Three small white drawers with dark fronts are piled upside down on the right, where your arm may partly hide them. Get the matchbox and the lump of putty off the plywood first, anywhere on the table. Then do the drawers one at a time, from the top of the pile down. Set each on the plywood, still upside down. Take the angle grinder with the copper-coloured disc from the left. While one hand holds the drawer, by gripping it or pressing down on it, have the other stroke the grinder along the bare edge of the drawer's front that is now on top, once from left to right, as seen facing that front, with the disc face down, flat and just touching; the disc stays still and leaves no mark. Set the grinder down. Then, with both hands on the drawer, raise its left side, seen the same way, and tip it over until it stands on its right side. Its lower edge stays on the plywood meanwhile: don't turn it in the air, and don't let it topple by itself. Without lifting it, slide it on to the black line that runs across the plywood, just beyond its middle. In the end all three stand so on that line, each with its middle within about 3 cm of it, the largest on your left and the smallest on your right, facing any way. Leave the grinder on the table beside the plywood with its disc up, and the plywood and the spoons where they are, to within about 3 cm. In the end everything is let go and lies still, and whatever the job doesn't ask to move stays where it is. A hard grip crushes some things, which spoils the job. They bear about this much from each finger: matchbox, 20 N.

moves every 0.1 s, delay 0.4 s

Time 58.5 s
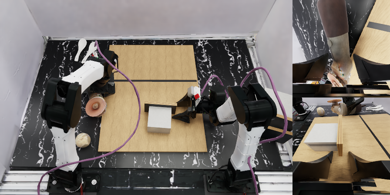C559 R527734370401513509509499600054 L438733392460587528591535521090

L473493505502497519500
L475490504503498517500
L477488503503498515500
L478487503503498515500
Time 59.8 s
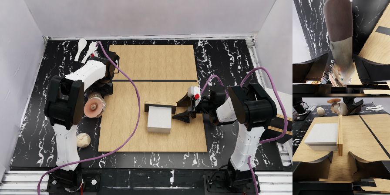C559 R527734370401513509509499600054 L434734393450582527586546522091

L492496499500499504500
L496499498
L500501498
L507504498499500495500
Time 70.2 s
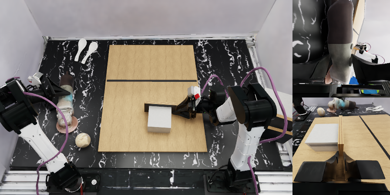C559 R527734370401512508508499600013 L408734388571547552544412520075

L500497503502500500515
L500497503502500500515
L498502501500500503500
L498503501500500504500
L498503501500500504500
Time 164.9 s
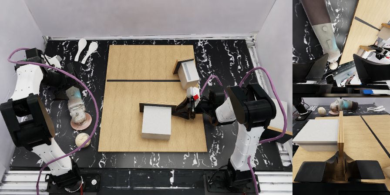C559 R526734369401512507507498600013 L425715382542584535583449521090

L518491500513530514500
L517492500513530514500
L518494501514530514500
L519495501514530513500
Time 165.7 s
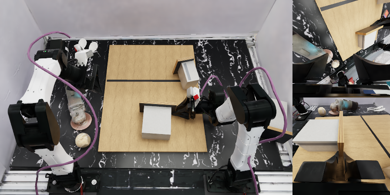C559 R526734369401512507507498600013 L446706378553582523584455468090

L522504506516529512500
L523506508516529512500
L524509508516529512500
L525512509516529512500
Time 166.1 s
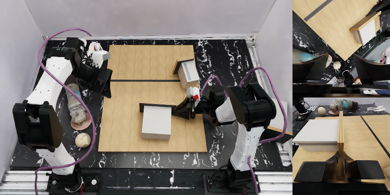C559 R526734369401512507507498600013 L457704376556581516572461443090

L525516511515528512500
L525518512515528513500
L525519513516528513500
L525519513516528513500
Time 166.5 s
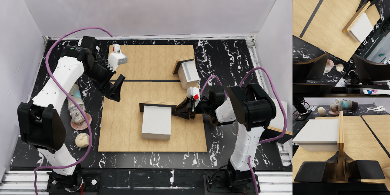C559 R526734369401512507507498600013 L469701373558581509555470422090

L522518515517526513500
L518518517516523513500
L513518518515519513500
L504518519513514512500
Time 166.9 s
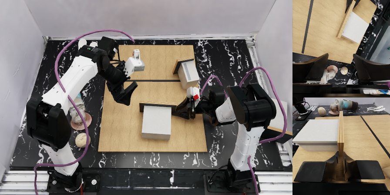C559 R526734369401512507507498600013 L482701370559581500532477408090

L501518518513512512500
L499518518512511512500
L501517518512511511500
L502517519512510511500
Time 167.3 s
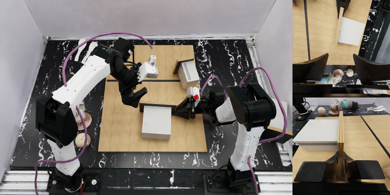C559 R526734369401512507507498600013 L490702368558582495514484402090

L501518519512509511500
L501518519512509511500
L501517519512509511500
L499517519511508510500
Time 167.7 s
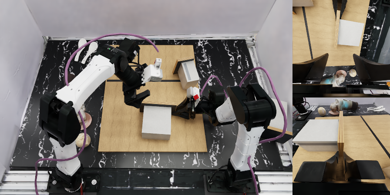C559 R526734369401512507507498600013 L494702368556582492504488401090

L496517520510506510500
L494517520510504510500
L493517520510504510500
L493517520510503510500
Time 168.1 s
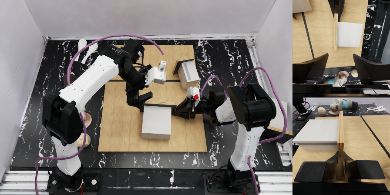C559 R526734369401512507507498600013 L497702367555583491498490400090

L493517520509503510500
L493515518509503509500
L494510516508502507500
L494504513507500505500
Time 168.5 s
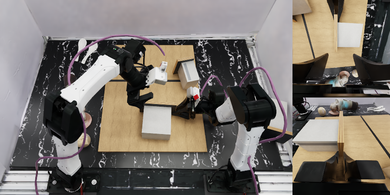C559 R526734369401512507507498600013 L497703367555583491496491400090

L496501509506499503500
L497500506503499502500
L499500503
L499499500
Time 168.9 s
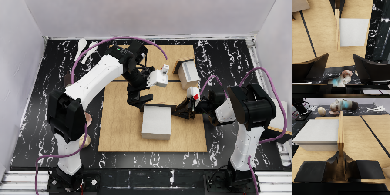C559 R526734369401512507507498600013 L496707370549587492493495400090

hold
hold
hold
L500500498
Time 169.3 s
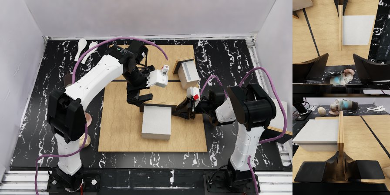C559 R526734369401512507507498600013 L495707372547588496493499400090

L500500498
L500501498
L500500498
L500501498
L509512497499500500460
L517522497499500500460
L523528497499501500463
L522532497498500500489
L517531499499499500493
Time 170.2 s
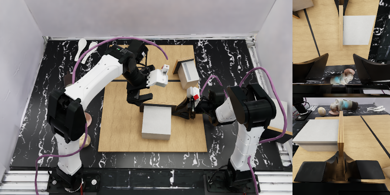C559 R526734369401512507507498600013 L495707373547588496493499400084

L512526500
L510521501
L507515501
L505515501
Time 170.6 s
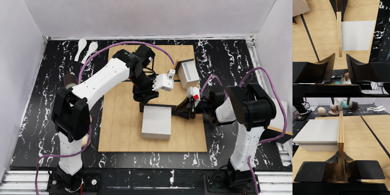C559 R526734369401512507507498600013 L501712371547588494491498400041

L503516500
L503518499
L504519498
L504520498
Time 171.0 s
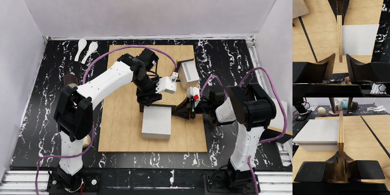C559 R526734369401512507507498600013 L504716372548587495491499400041

L502517498
L500514499
L499512499
L499511499
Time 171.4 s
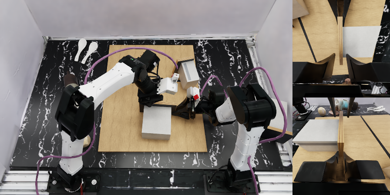C559 R526734369401512507507498600013 L506718372549587495492499400041

L498511499
L498511498
L498509498
L499505500
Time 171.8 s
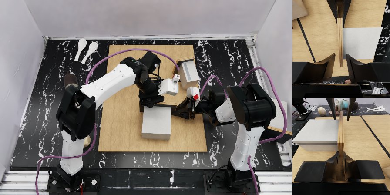C559 R526734369401512507507498600013 L507720372549587495492499400041

hold
hold
hold
hold
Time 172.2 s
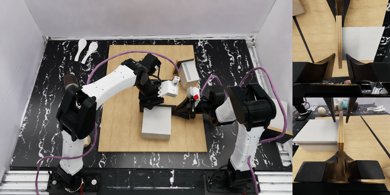C559 R526734369401512507507498600013 L506722371548588495492498400041

hold
R500500500500500500507 L499500499499500500460
L499500499499500500460
L499500499499500500475
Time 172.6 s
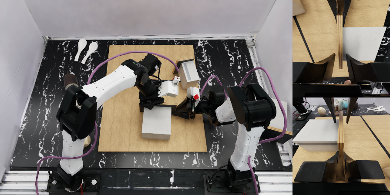C559 R526734369401512507507498600013 L506722371548588496493499400041

L499500499499500500489
L499500499499500500489
L499500499499500500488
R500499498498500499500 L502497501501501495490
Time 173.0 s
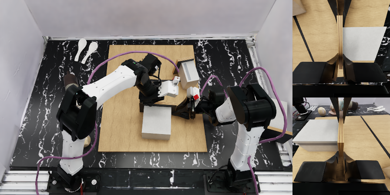C559 R526734369401512507507498600013 L506722371548588496493499400013

R499498496496500498500 L505494503502501490490
R498491496497500497500 L502491503503502484490
R496485495497500496500 L499488503504503478490
R493481495499499496500 L495487502505503475490
R491481495499499496500 L493488502505504475490
R489483496499499495500 L492489502505504475490
R488485496499499495500 L492490502505504476490
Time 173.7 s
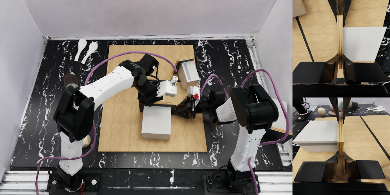C559 R526732369401514508507498600013 L506721371553585497493500400013

R487486496499499495500 L491490502505504476490
R486487496499499495500 L490490501505504477490
R484488496499499494500 L489491501506504477490
R483489496499499494500 L488491501506504477490
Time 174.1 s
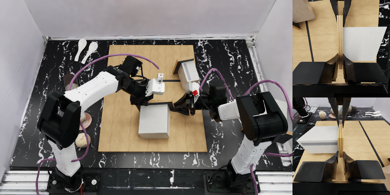C559 R524723369402516508507495600013 L501718371570571499494504400013

R482491496500499494500 L488492501506504478490
R483493497500499494500 L488493501506504480490
R487498498499500495500 L491493501506503484490
R489500499499500495500 L493495500506502487490
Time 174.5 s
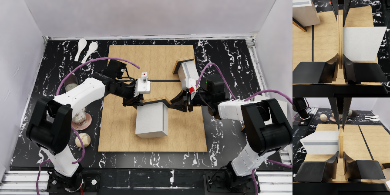C559 R520716369402518507505491599013 L497717371583555499495506400013

R490502499500500496500 L494495500505502489490
R491503499500500496500 L494496500504501491490
R492504499500500496500 L495496500504501492490
R493504500500500496500 L495498499503501494490
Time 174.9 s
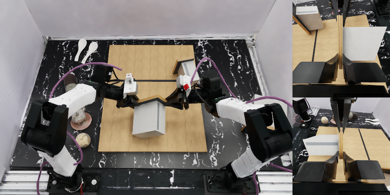C559 R515711368402520505503489599013 L493716370592539499495509400013

R493504500500500496500 L494499498502500495490
R493504501501500497500 L493501497501500496490
R494504501501500497500 L494501497
R495505501 L495501497
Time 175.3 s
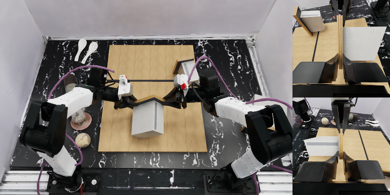C559 R513709368402521505502488599013 L491716370595532499496510401013

R496506501 L496501497
R497506502 L496501497
R497506502 L497501498
R497507502 L497501498
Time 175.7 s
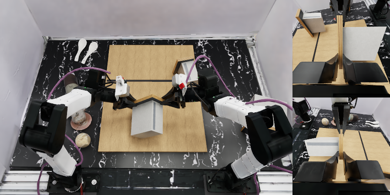C559 R512708367402521504502487599013 L490716370596528499496511401013

R498507502 L498501498
R499507502 L499501498
R500507502 L499501498
R501507502
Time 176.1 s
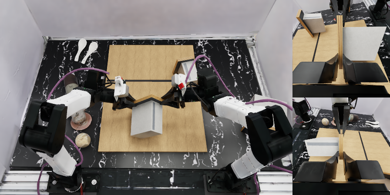C559 R511708367402522504501487599013 L489716370596527499496511401013

R501506502
R501506501
R501506501
R501506501
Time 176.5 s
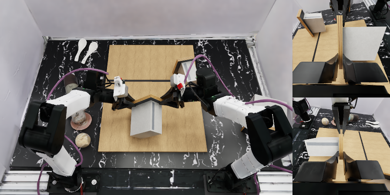C559 R510708367403522504501486599013 L489716370596527500497511401013

R501506501
R501505501
R501505500
R501505500
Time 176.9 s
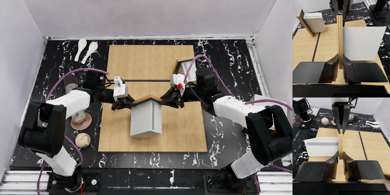C559 R510708367403523504501486599013 L489716369596527500497511401013

R501505500
R501505500
R501505500
R501505500
R501505500
R501505500
R501505500
R501508497496501495490 L498501499500501500514
R500512494494501490490 L496502498
R495510493494501485490 L493503498500500500496
R492510491494502480490 L491501501501498499487
R490508491495503478490 L489502501501497498491
R490508491496504477490 L489504499500498498500
R490509492496504477490 L489504499499498498500
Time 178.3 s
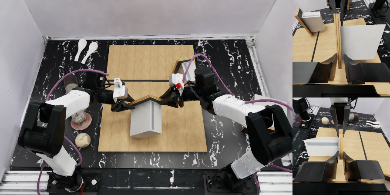C559 R509707367403525503499486599013 L488717368596528499495512401023

R490510492496504477490 L490504499499498498500
R490510493497503477490 L490504499499498497500
R491511493497503477490 L491503499499497497500
R492512494497503477490 L491503499499497497500
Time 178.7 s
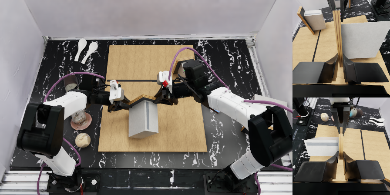C559 R503705367408540503496485599013 L484718369596529502498516401014

R492513494497503478490 L491503499499497496500
R493514494497503478490 L492503500499497496500
R494514494497504477490 L492502500499498496500
R493514495497503477490 L493503500499498496500
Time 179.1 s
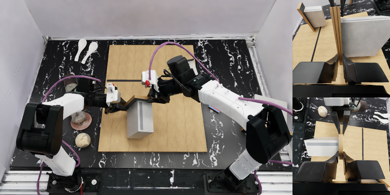C559 R497703366417556504494484598013 L480721369596529505500517401014

R494513495497503478490 L494503500499498496500
R500513495497504483490 L497500501499499495500
R503512497497504486490 L498499501498499495500
R504511498497504489490 L499499502498499495500
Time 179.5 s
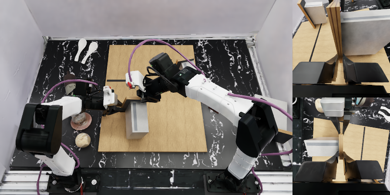C559 R490702365429570505490483598013 L477724368595529509503518402014

R502510499498504489490 L499499502497499495500
R505509499497504491490 L500498502497499495500
R505508500498504493490 L501497502497500495500
R504507501498504495490 L501497502497500495500
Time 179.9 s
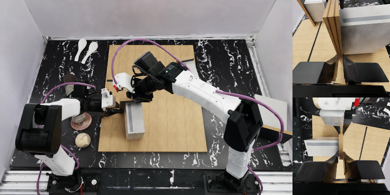C559 R485702365438578505487483598013 L475726368595529511505519402014

R503506502498504495490 L501497501497500495500
R501505503499504496490 L501498501497499495500
R500504503499504497490 L501498501497499495500
R502504503499504498490 L501497501497500495500
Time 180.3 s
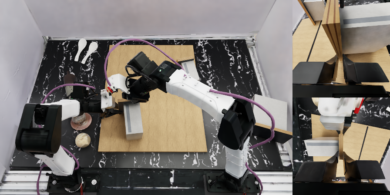C559 R483703364442581506486483598013 L474727368595529511506519402014

R503504503499504498490 L501496501496500495500
R503504504499504499490 L501496501496500495500
R503504504499504499490 L501496501496500495500
R503504504499504499490 L502496501496500495500
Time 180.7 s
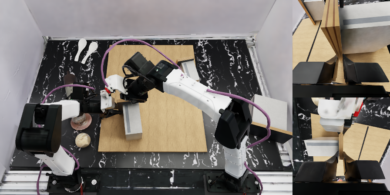C559 R482703364444583506485483597013 L474728368595529512506519402014

R503504504499504499490 L502496501496500496500
R503504503499504499490 L502496501497500497500
R503503503499504499490 L502496501498500498500
R502503502499503499490 L502496501
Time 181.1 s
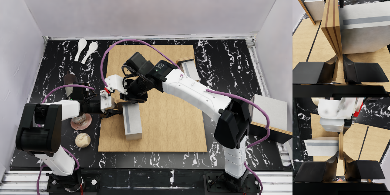C559 R482703364444583506485483597013 L474728368595528512506519402014

R502503502499503499490 L501497501
R502503501499503499490 L501497501
R502503501 L501497501
R502503501 L501497501
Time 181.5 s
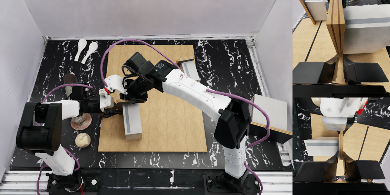C559 R482703364445583506485483597013 L474728368596527511507516402014

R502503501 L501497500
R502503500 L501497500
R502503500 L501497500
R502503500 L501497499
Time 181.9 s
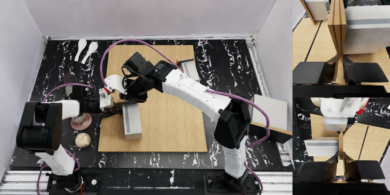C559 R481703364445583507487483598013 L474728368596526511508515401013

R502503500 L501497499
R502503500 L501497500
R502503500 L501497500
R510491499499502500533 L501502500501500499495
